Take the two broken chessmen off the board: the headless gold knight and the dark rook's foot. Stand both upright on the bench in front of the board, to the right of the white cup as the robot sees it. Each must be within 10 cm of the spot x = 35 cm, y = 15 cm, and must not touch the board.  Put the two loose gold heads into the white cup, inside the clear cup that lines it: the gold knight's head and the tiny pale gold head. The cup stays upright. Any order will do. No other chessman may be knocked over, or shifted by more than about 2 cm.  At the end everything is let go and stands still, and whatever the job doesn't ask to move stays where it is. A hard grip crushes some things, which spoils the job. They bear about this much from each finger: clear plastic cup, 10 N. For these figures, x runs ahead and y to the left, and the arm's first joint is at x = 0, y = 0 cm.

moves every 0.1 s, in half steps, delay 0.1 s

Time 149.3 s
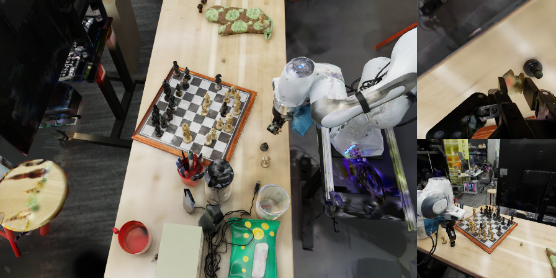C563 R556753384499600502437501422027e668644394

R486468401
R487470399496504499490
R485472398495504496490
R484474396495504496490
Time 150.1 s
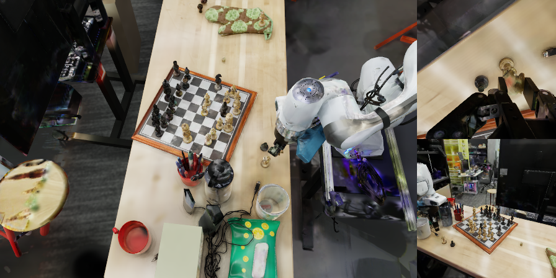C563 R552742360497600503437501422027e665643393

R482476389494502494490
R484478389494504494490
R484478389496504494490
R483480391496502494490
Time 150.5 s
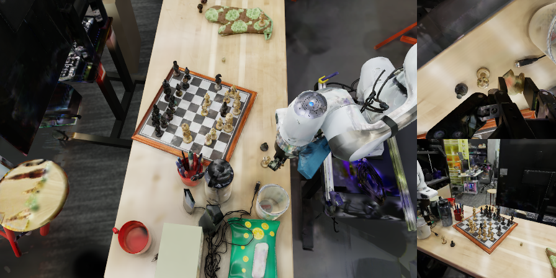C563 R550736344498600502437500423027e659641392

R484488419497502495490
R483492429497502495490
R484494438497502495490
R484496440497502495490
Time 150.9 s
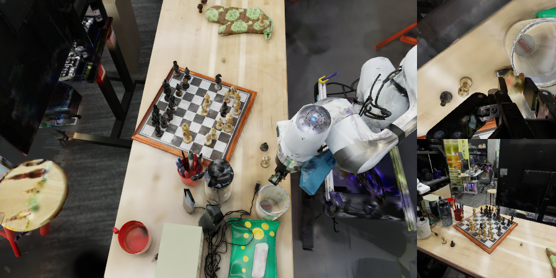C563 R549733335498600501437499423027e655640391

R485498449
R485502455
R488504460
R488506465
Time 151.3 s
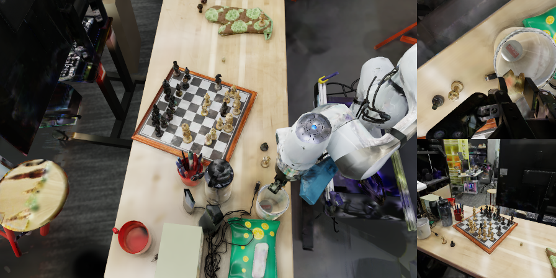C563 R548732329498600501437499423027e650639391

R490508467
R489508469
R491508470
R491508470
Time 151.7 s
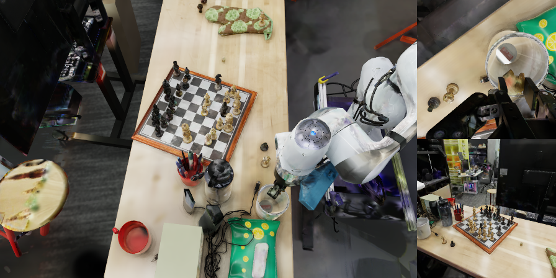C563 R548732326498600501437499423027e648639391

R492508472
R492508479
R493508483
R494508487
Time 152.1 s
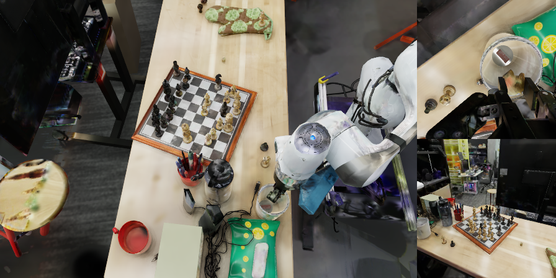C563 R547732324498600501437500423027e646639391

R495508490
R497506491
R498504493
R497502495
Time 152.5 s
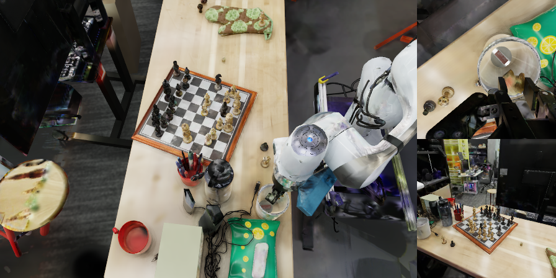C563 R547733323500600500436500423027e644639390

hold
hold
hold
hold
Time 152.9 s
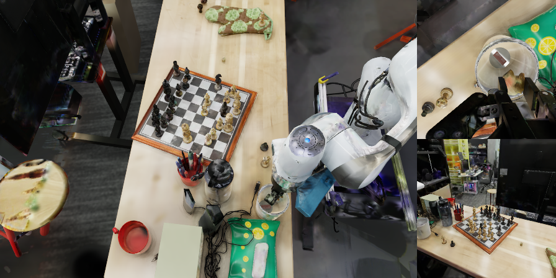C563 R546733322500600500436500423027e643639390

hold
R501520503
R499542504
R499564504
R494576504
R492570504
R493562502
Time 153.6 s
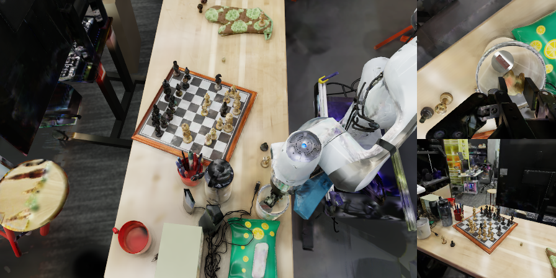C563 R547741323502600501436502423027e640639390

R493552502
R493546502
R495540503
R495536503
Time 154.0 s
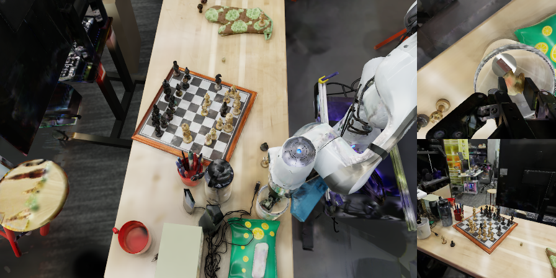C563 R547747323502600500436502423027e637638390

R495530503
R495528503
R493528502
R493530502
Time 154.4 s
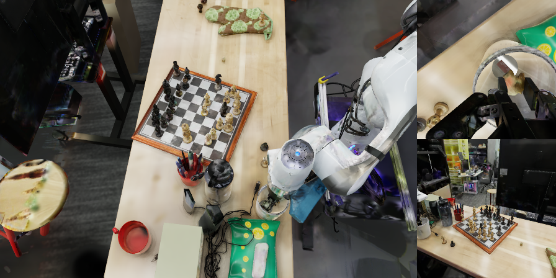C563 R547749323502600500436502423027e635638391

R495526503
R495522503
R495516503
R495514503
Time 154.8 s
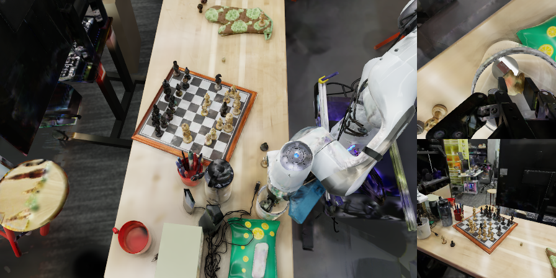C563 R547751323502600500436502423027e634639391

R495512503
R495512503501500504514
R497510503501500504508
R499508502499500502508
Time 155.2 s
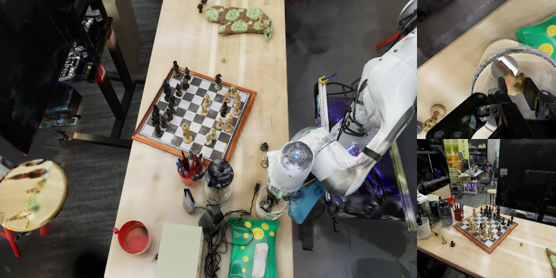C563 R546752323501600501436501423032e634639391

R499504502
hold
hold
hold
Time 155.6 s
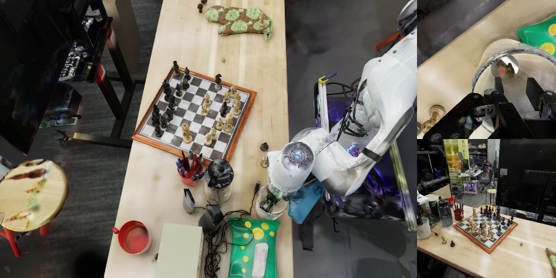C563 R546753323500600500436500423034e635639391

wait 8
R501478498
R501460498
R503416499
R506380500
R506376521
R505388542
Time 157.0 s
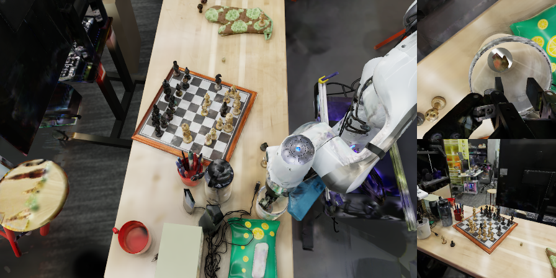C563 R544741323499600499435499424034e639639391

R505428569
R502462585
R501486595
R501498599
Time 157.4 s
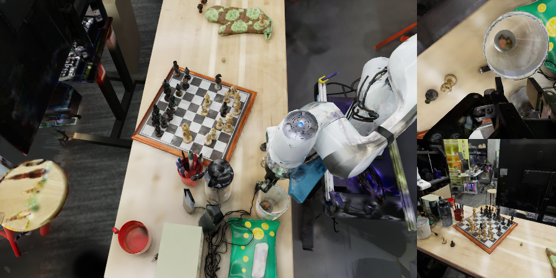C563 R541731334498600500435498424034e646639391

R501502601
R501502599
R501500599
R503500600
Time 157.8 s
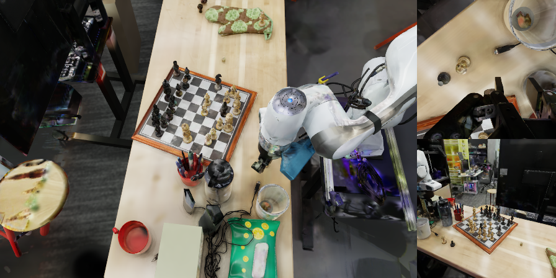C563 R538732348499600499435499424034e649639392

R503500602
R501500601
R500500603
R498500602
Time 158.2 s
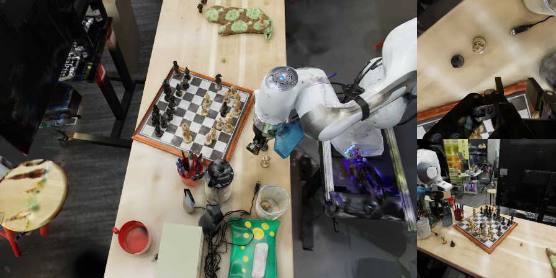C563 R535731365499600498435498424034e651639394

R497502604
R497502604505496497500
R497502604505496497500
R496502604505496497500
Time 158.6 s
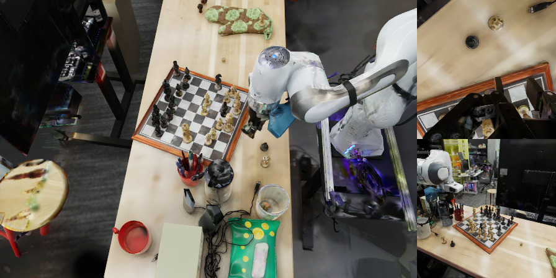C563 R532731379499600498435498424034e651639394

R493502605505498497500
R494502603505498497500
R492504603505498497500
R488506601505496497500
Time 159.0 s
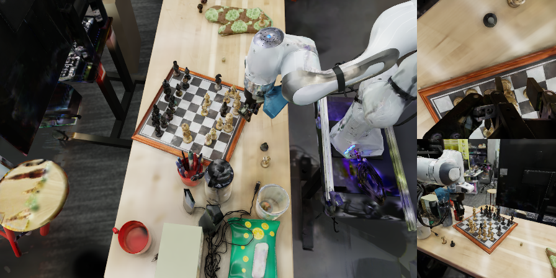C563 R530731394498600499435498424034e650638396

R486508601503496497500
R482508599503496497500
R478508600503496497500
R472506600
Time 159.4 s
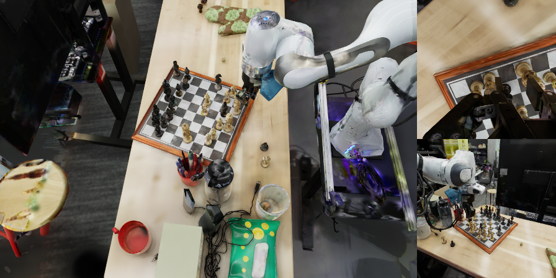C563 R529731407499600499435498424034e648638397

R470506599
R467506601
R467506601
R465506600
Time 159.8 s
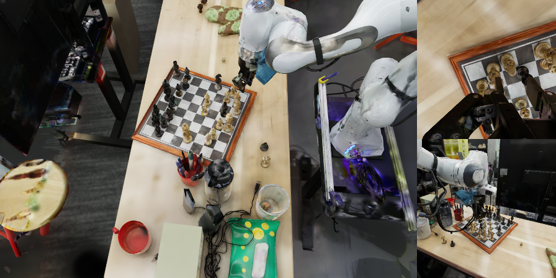C563 R527731422498600499435498424034e643637399

R465506602
R465506602
R466506603
R466508603
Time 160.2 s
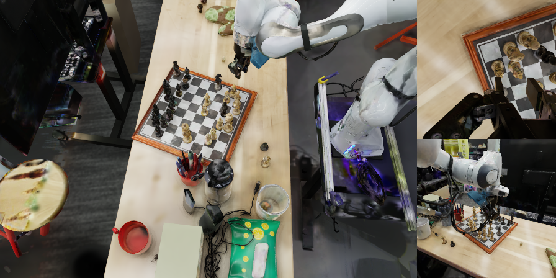C563 R524731436498600499435498424034e637637403

R466508605
R466508605503496497500
R466508605503496497500
R466508605502496494500
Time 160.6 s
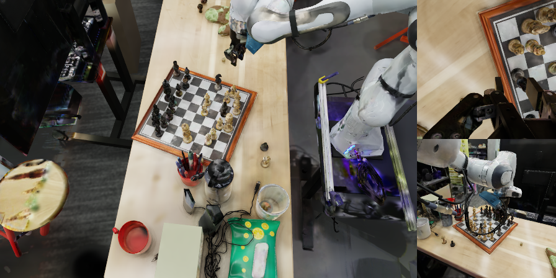C563 R521731451498600499435498424034e631637408

R466508605502496494500
R465510606502496494500
R473510575502496494500
R476518574502496494500
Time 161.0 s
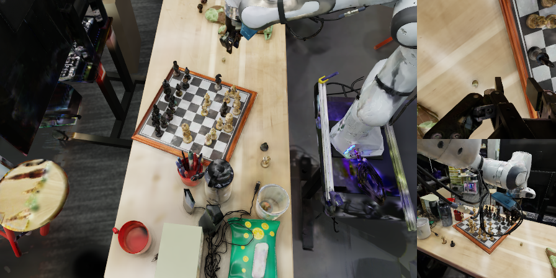C563 R516731466497600499435498424034e623639413

R477524577502496492500
R477538583502496494500
R477552589502498494500
R478572581502498494500
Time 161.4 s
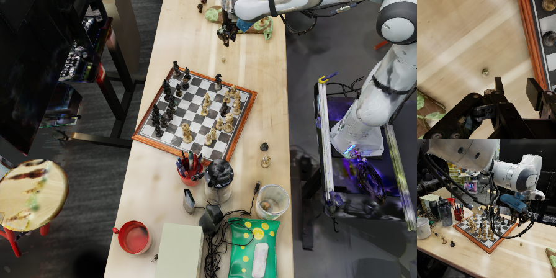C563 R515734475498600499435498424034e618640417

R477584570502496494500
R479568546501496496500
R482566530
R485560520
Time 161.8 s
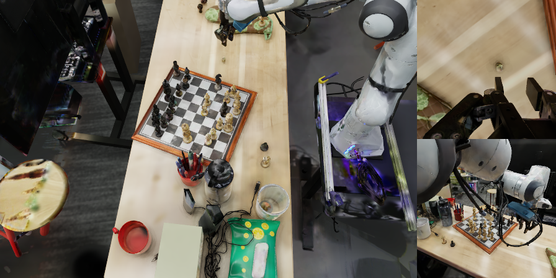C563 R513745483499600499435499424034e612643422

R489558515
R491548514
R495546509
R498540508
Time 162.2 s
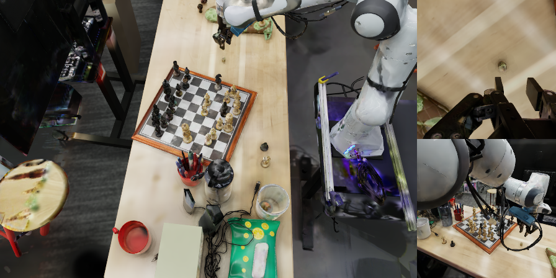C563 R512751484499600499435499424034e608645424

R499538504
R501536503
R501534503
R502534501
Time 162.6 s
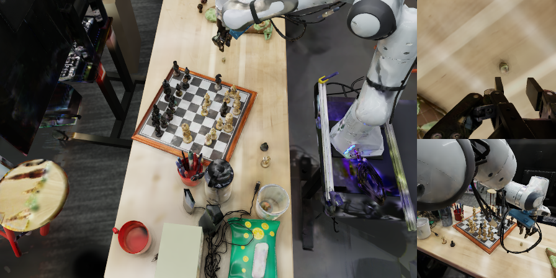C563 R512755485499600499435499424034e607646425

R502534501
R502530501
R502524501
R502518501
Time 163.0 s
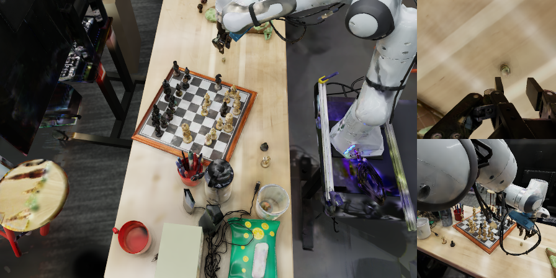C563 R512757485499600499435499424034e606646426

R502516501
R502514501
R502512501
R500510500
